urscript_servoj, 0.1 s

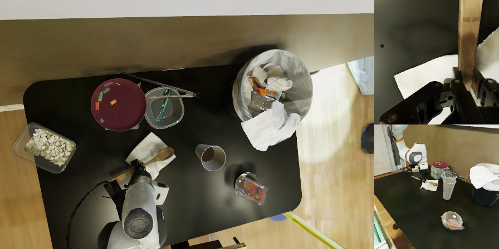R joints 26 37 -8 -126 13 169 76, 552 145 44, 13 1 -99, 93 35 13, 17. Camera 761 100 821, -6 -20 -98, -7 -98 21
servoj([0.4458, 0.6416, -0.1463, -2.1982, 0.2206, 2.9513, 1.3248])
rq_move(206)

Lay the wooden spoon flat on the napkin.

servoj([0.4110, 0.7089, -0.1246, -2.1209, 0.2287, 2.9600, 1.3096])
rq_move(255)
